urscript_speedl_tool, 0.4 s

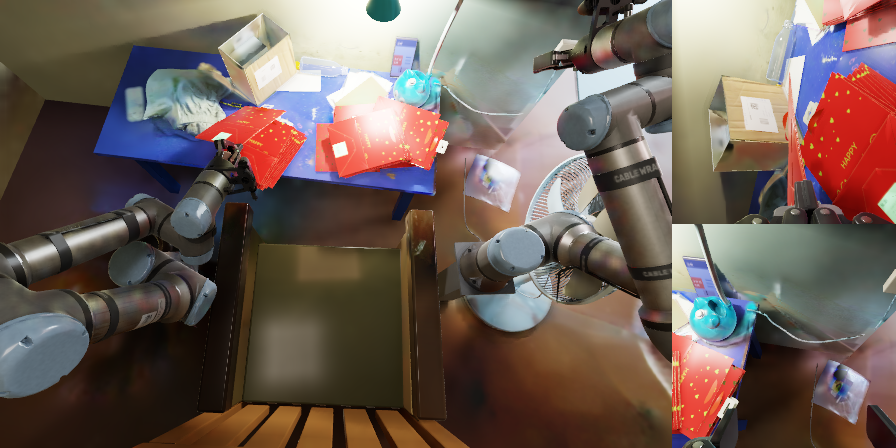R 492 676 591, -3 87 49, 100 0 5, 88. L -266 878 504, 12 51 85, 17 84 -52, 2. Camera 1108, 0 95 31, 100 0 0

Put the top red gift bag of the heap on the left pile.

speedl(in_tool([0.000, 0.000, 0.000, 0.00, 0.00, 0.00]), a=5) # right
rq_move(0) # right
speedl(in_tool([-0.002, 0.209, 0.054, -0.54, 0.00, -0.01]), a=5) # left
rq_move(255) # left
